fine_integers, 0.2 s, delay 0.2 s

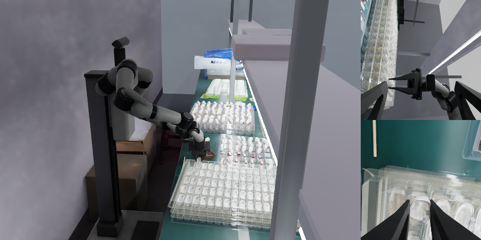R 427 -260 108, -1 25 -97, 100 8 1, 22. L 391 -39 158, 73 -67 15, -3 19 98, 79. Camera 496 -1753 859, -10 93 -34, 99 11 0
42733,-26044,10760,-19961,-21653,-2658,2234,39135,-3916,15770,12879,6587,5883,7920

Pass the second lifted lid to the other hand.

42528,-25980,12433,-19933,-21602,-2561,1852,37939,-6037,14608,11888,7212,5274,8008
